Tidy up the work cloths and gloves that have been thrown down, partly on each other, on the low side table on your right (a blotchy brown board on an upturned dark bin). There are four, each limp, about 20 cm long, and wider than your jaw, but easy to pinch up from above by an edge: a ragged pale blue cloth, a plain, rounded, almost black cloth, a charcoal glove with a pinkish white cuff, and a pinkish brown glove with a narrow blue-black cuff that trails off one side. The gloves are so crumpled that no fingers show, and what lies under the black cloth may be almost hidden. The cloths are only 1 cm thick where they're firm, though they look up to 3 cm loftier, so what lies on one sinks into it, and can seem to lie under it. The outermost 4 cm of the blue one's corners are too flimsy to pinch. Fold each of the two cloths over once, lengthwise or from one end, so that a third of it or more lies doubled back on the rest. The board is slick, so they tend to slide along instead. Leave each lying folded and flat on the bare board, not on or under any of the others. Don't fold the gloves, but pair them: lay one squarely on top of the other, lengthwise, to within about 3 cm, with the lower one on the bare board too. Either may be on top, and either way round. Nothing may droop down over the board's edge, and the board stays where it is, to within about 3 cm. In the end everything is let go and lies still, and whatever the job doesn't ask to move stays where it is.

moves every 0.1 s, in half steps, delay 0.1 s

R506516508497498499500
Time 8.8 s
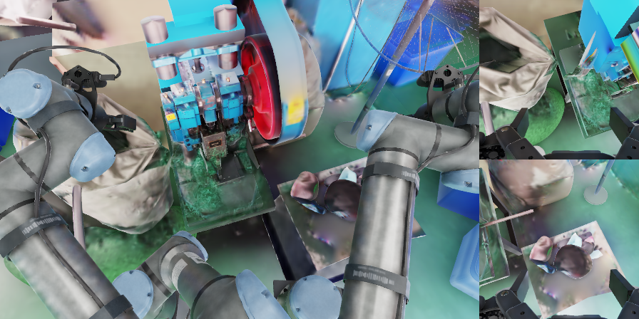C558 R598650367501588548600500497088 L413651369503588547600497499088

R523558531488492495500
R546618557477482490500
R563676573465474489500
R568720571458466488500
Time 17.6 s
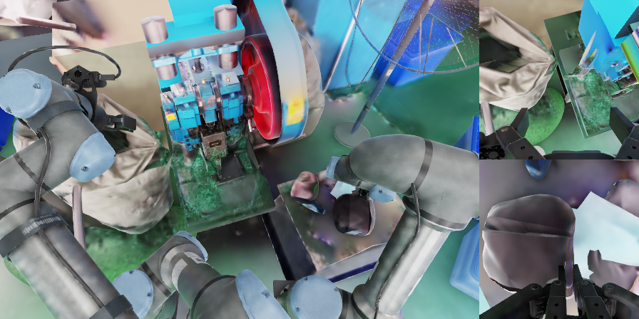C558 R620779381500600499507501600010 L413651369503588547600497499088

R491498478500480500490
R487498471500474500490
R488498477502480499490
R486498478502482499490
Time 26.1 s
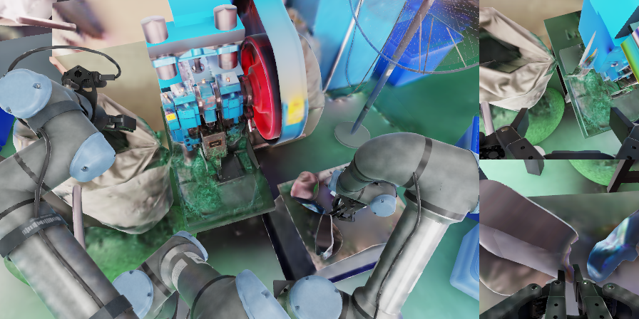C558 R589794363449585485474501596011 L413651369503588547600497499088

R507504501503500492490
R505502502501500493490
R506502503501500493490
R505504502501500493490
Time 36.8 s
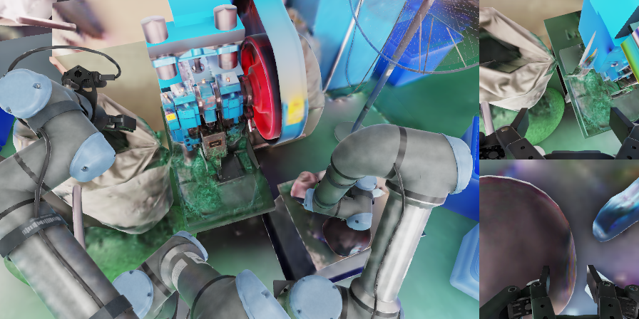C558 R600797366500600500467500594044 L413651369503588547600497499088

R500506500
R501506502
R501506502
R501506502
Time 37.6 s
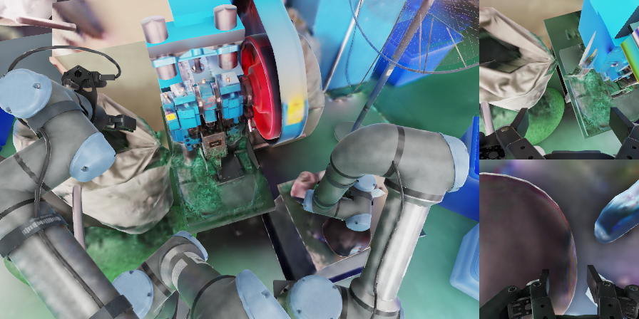C558 R600800366500600500467500594044 L413651369503588547600497499088

R500506500
R500506500
R500506500
R501504502
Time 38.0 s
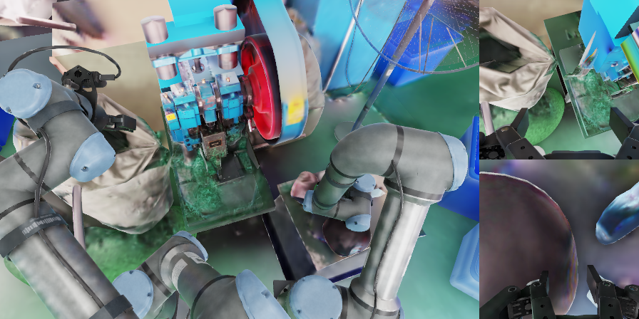C558 R600800366500600500467500594044 L413651369503588547600497499088

R501506502
R500506500
R500506500
R500506500
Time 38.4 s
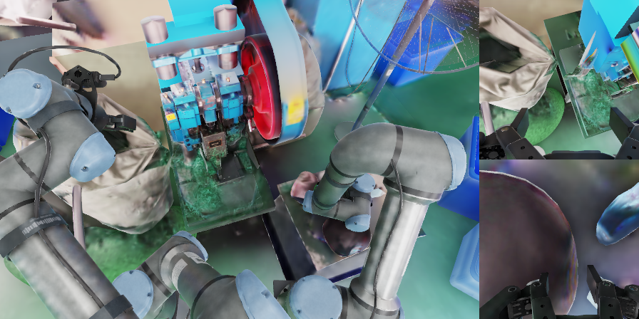C558 R600801366500600500467500594044 L413651369503588547600497499088

R500506500
R500500500
R500500500
R500498500
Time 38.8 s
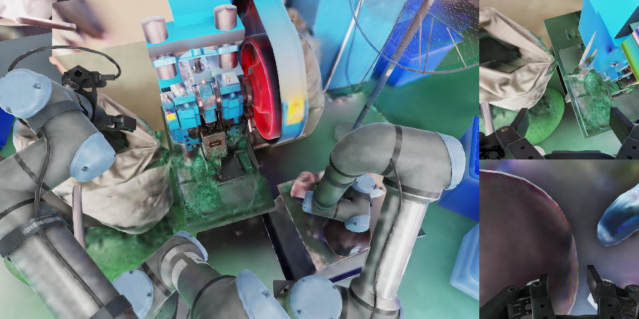C558 R600802366500600500467500594044 L413651369503588547600497499088

hold
R500498500500500500460
R500498500500500500460
R500498500500500500460
R499494498500500500471
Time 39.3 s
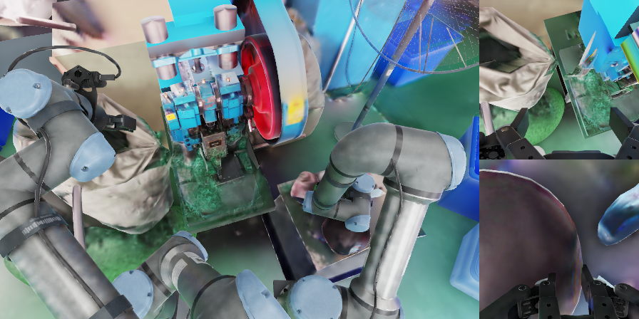C558 R601801367500600500467500594022 L413651369503588547600497499088

R500500496500500500486
R499498494500500500491
R500500500500500500491
R500500500500500500491
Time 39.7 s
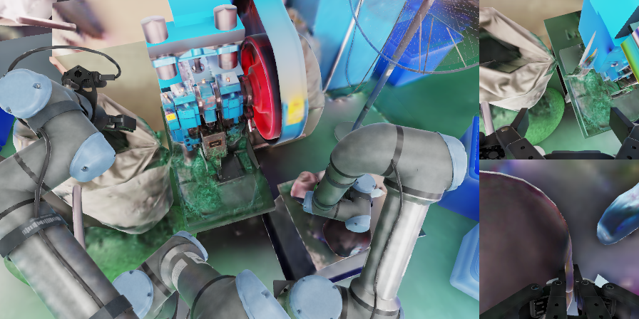C558 R600801366500600500467500594010 L413651369503588547600497499088

hold
hold
hold
hold
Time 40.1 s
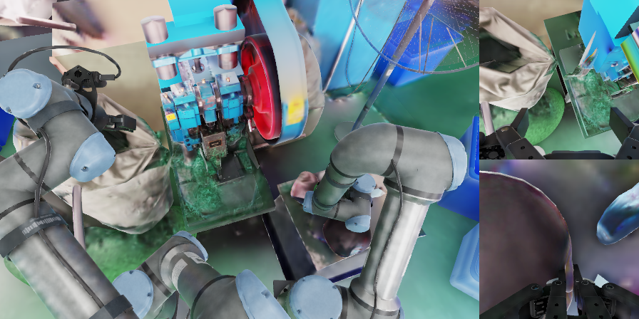C558 R600801366500600500467499594010 L413651369503588547600497499088

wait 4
R492472506
R484442513497500499491
R456422519
R433424519
R438434485
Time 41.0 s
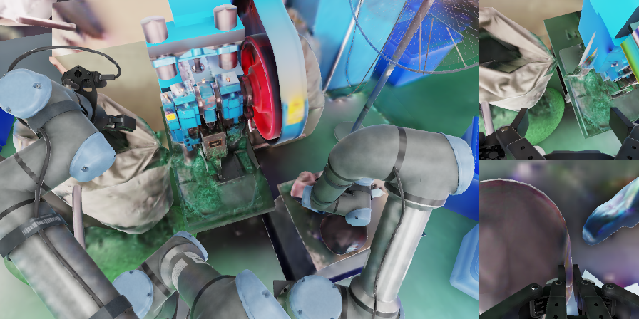C558 R593790368500600499467501594010 L413651369503588547600497499088

R459442456
R484468456
R493486486
hold
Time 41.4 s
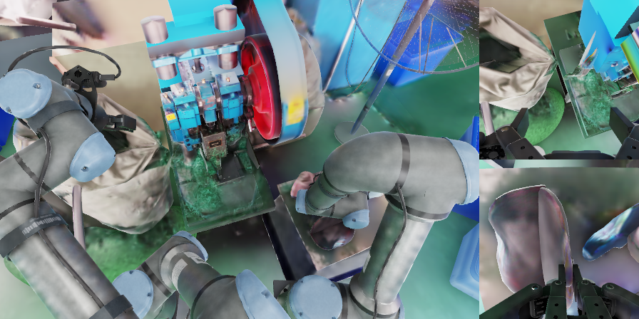C558 R588783363500600499467501594010 L413651369503588547600497499088

hold
hold
R504496491
R508492480503500501491
R509490473
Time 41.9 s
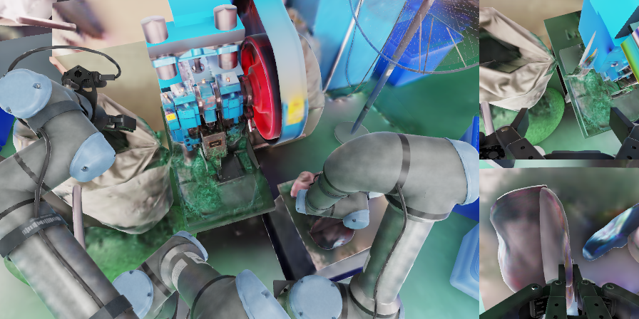C558 R589782361500600499467501594010 L413651369503588547600497499088

R509494475
R510498472
R510500479
R508504480
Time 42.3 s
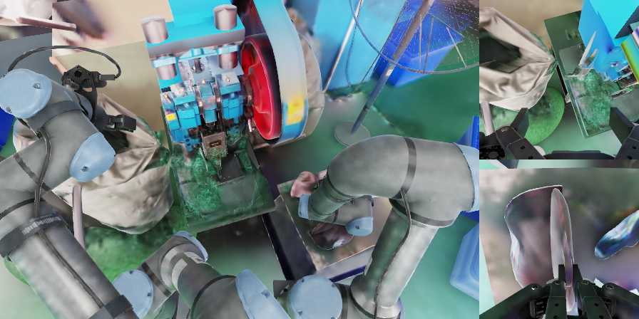C558 R591782357500600500467500594010 L413651369503588547600497499088

R508510480
R508510480
R507508478
R509506473
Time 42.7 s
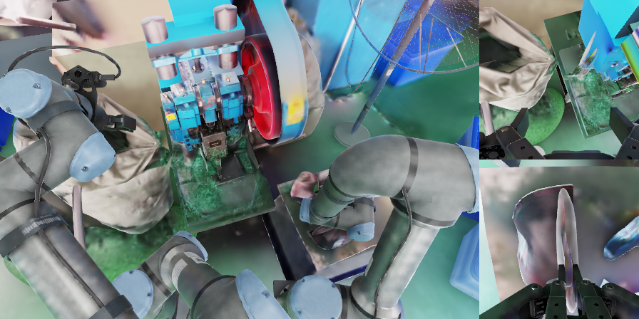C558 R592783354500600501467499594010 L413651369503588547600497499088

R510508468
R510508468
R509506478
R509506478
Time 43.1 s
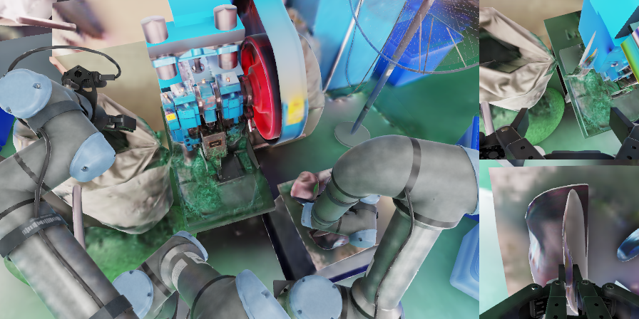C558 R594784348500600500467500594010 L413651369503588547600497499088

R509508475
R510510468
R509510473
R508512476
